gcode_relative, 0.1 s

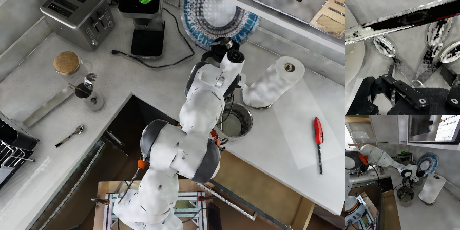R 560 -327 0, 0 0 -100, 87 49 -1, 88. Camera 85 -85 1015, 34 0 -94, -1 -100 0

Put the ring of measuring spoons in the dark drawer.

G91 G1 X0.5 Y0.0 Z0.1
